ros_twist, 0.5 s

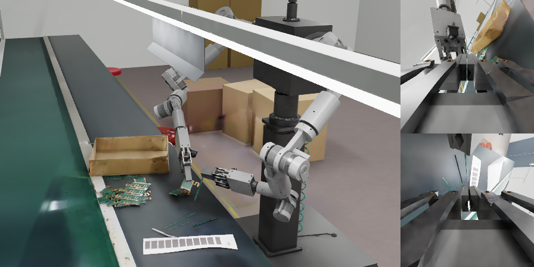R 418 118 135, 12 78 -61, 6 61 79, 2. L 345 111 140, 63 -77 1, -39 -33 -86, 1. Camera 934 1677 917, -32 -88 -34, -94 34 0

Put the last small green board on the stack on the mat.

right_twist: {linear: {x: -0.008, y: -0.154, z: -0.077}, angular: {x: 0.22, y: 0.39, z: -0.24}}
right_gripper: {position: 0.000}
left_twist: {linear: {x: 0.000, y: 0.000, z: 0.000}, angular: {x: 0.00, y: 0.00, z: 0.00}}
left_gripper: {position: 0.000}
